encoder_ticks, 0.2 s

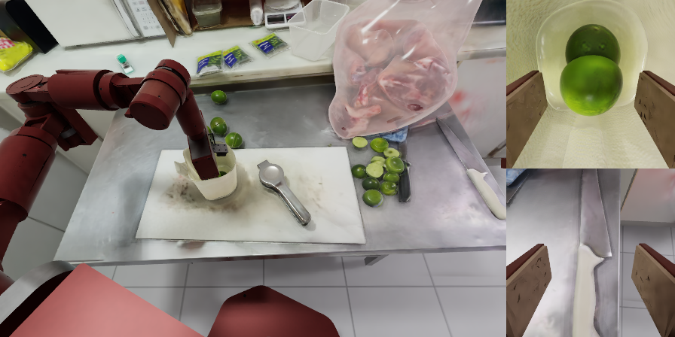R joints 157 -73 -89 -70 33 92 -29, 679 -341 119, 56 30 -77, 48 -88 0, 49. L joints -3 54 -5 -114 -84 93 -28, 418 319 87, 0 0 -100, -75 -66 0, 51. Base. Head 25 58. Camera 173 34 611, 46 30 -84, 42 -90 -9
3832,1219,1032,1254,2427,3094,1720,49,2018,2660,1987,754,1096,3105,1728,51,0,0,2048,2335,2708

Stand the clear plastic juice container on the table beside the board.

3832,1219,1032,1254,2427,3094,1720,48,2018,2660,1986,754,1097,3105,1728,51,0,0,2048,2335,2707
